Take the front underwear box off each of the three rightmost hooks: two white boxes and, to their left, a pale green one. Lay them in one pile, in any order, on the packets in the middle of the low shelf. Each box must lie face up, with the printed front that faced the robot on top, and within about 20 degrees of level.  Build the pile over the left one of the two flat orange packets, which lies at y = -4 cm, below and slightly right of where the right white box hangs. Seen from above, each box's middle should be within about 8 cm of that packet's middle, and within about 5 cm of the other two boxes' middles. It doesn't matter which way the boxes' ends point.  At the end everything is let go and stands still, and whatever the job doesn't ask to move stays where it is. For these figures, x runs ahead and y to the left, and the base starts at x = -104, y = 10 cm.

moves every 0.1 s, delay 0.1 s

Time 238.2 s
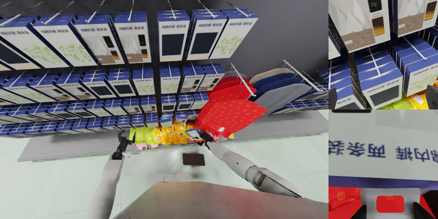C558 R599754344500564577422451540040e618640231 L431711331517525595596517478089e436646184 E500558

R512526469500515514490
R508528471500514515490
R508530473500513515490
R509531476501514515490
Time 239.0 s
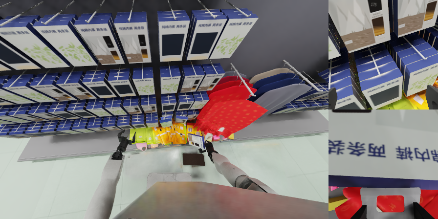C558 R612776324507564577467429562040e601648227 L431711331517525595596517478089e436646183 E500558

R497521501502510510490
R499527501503512514490
R504536499502513513490 L500503499
R502529497501508508490 L500507498
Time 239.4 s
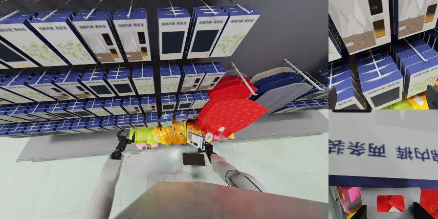C558 R611780319507563577488424563040e589648232 L429705327516524596596518479089e435644177 E500558

R500528500500511510490 L501505499
R496518507503507508490 L500499500
R497522508502509508490 L500495501
R499519505503506506490 L499498500
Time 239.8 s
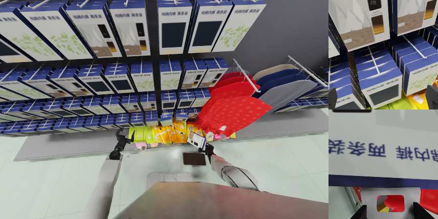C558 R611782321510564576505423564040e582648242 L428700330516525596596517479089e433644178 E500558

R500524504501509509490
R499521504502506507490
R497524506501508509490 L501498500
R498519507503506507490 L500497501
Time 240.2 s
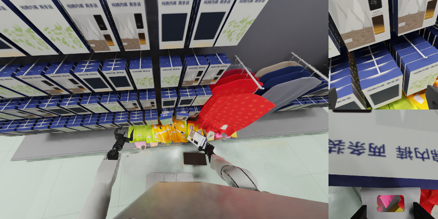C559 R613785315512565575520424562040e583650236 L430695325518525595596517478089e431645171 E500558

R497523508502509509490 L500497500
R498519508503506506490
R495523510502508509490
R496519509503506507490
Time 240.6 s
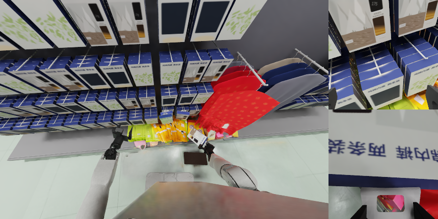C558 R612776322513565575533426558040e582642244 L429680330517525595596518479089e430636174 E500558

R495523512502509509490 L500498500
R496519510503506506490
R494522513503509509490 L501498500
R495518512504506507490 L501498500
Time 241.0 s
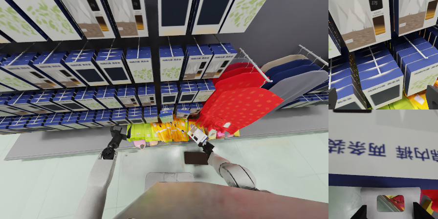C558 R612781324514565575546429553040e582647245 L430677329516525596596518479089e431640171 E500558

R494521514502508509490 L501498500
R496518511503506506490
R494520515503509508490 L500498500
R494517513504506506490 L500498499
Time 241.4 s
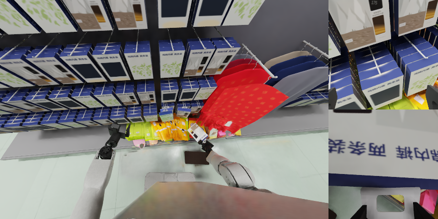C558 R606782325517565574558433546040e574648246 L425672331518525595596517477089e422641171 E500558

R492520515503508509490 L500498500
R495516512504506507490
R493519516503509509490 L501498500
R495516514503506506490 L500497500
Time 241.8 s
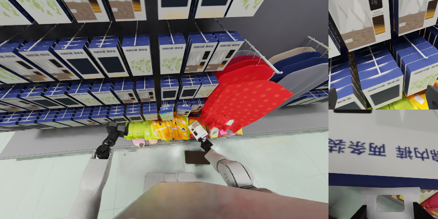C557 R607777329517564575568438538040e577643248 L428660328517525595596517479089e426636168 E500558

R492519517503508509490 L500497500
R493516514504506507490
R492518517503509509490
R494515514503506506490
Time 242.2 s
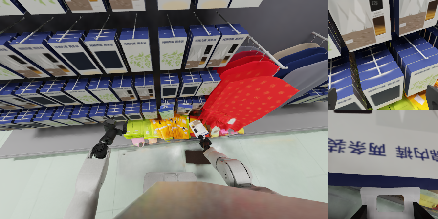C558 R608778333517565574578445530040e579644251 L431654328516525596596517479089e428638167 E500558

R491517518503508508490 L500498499
R494515515504506506490 L500498499
R491518518503509509490 L500498500
R494515515504506506490
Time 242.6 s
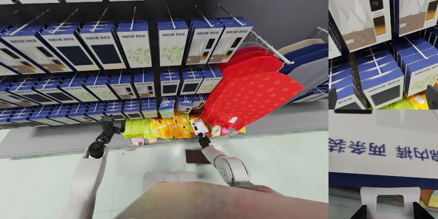C558 R602780341519565574585452520040e573647257 L426651332516525596596517479089e423641171 E500558

R491517518503508509490 L501498500
R493514515504505506490 L501497500
R491516519503509509490 L500497500
R494514515504506506490
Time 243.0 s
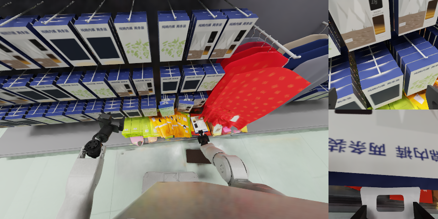C558 R601776343520565574591461510040e573643257 L427641329517525595596517479089e422638169 E500558

R491516519503509509490 L500498500
R493513516504506505490 L501498500
R491516519503507507490 L501497500
R492513516504504505490
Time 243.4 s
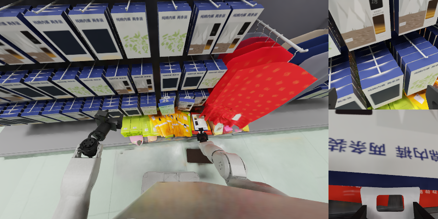C557 R600772351521565573595469500040e573640263 L428632331515525596596517480089e423636171 E500558

R492516518504505506490 L500498500
R494513517504505504490
R495517512503503503490
R497518508
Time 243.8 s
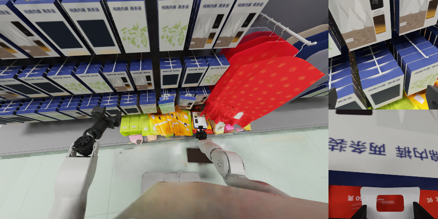C558 R599771354521564574597476493040e573641263 L430626331516525595596517479089e422638173 E500558

R499519504 L501498499
R500516503 L500498499
R500511503 L500498499
R500508503 L500498500
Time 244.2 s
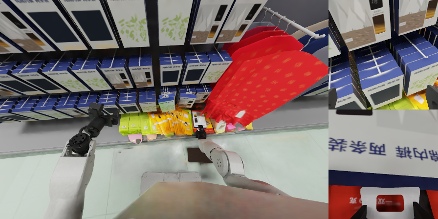C558 R598766356521564574597476493040e572636265 L429615332516525596596517479089e421633176 E500558

R500507503 L500497500
R500508502 L500497500
R500509501
R500510501
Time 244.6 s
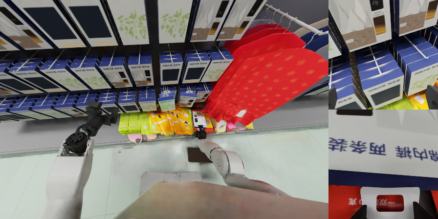C557 R598766354522563574597477492040e572636263 L430612331517525595596517478089e419634177 E500558

R500509500
R500506500e500506498
R499504500
R499503500
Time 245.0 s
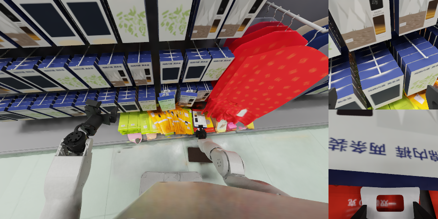C558 R596768355521563575597477492040e570638264 L427612330516525596596517480089e418636176 E500558

R499503499
R499503499
R499503499
R500502499
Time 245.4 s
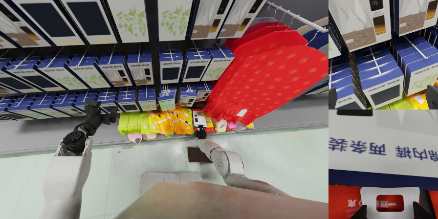C558 R596768356521563575597477492040e570638264 L427612330516525596596517480089e418636176 E500558

R500502499
R500502499
R500503498e500500501
R500503498e500498504
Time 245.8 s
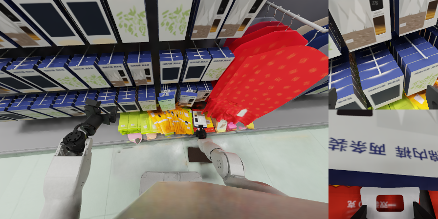C558 R596767356521563575597477492040e570639263 L427612330516525596596517480089e418636176 E500558

R498502500
R499502499
R500502499
hold
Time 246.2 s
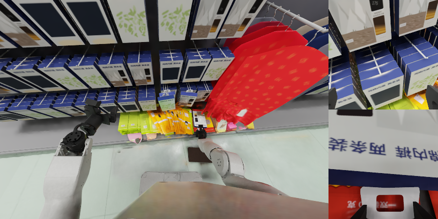C558 R596767356521563575597477492040e570638264 L427612330516525596596517480089e418636176 E500558

hold
R499503499e501499503
R500502500e501499503
hold
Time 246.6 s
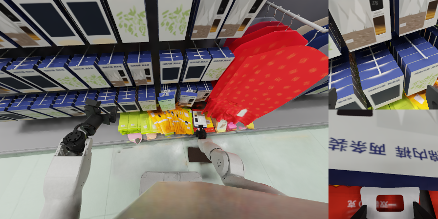C558 R596767356521562575597477492040e570638263 L427612330516525596596517480089e418636176 E500558

hold
hold
hold
R501502499500500499531
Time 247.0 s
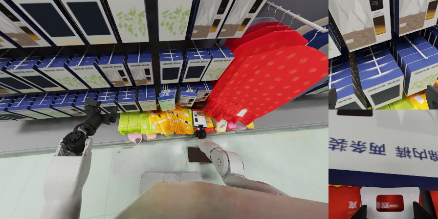C558 R595767356521563575597477492040e570638264 L427612330516525596596517480089e418636176 E500558

R500502499500500500531
R499502499500500500527
R498503499499500500508e498505494
R496503499e497505494
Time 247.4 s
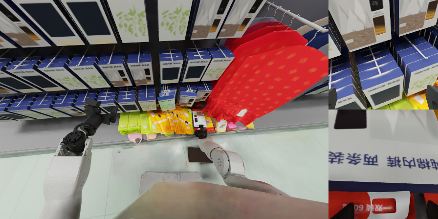C558 R597767356522562576597476491069e571638264 L427612330516525596596517480089e418636176 E500558

R497503499
R500503497
R499494490
R497485482
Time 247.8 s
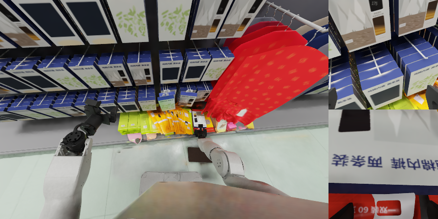C558 R595766357521562576597476492070e570639261 L427612330516525596596517480089e418636176 E500558

R492475471499497497500e482540390
R488467462498494494500e484535385
R484457460497489488500e491528384
R482448460496484484500e499522386
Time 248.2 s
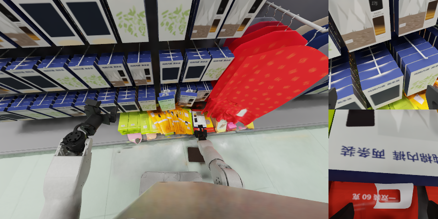C558 R594763353521563575596474495070e567647243 L427612330516525596596517480089e418636176 E500558

R477442461496481480500e507516392
R474439462496478478500e514510398
R469437465495477477500e520505408
R471438466495477476500e527501418
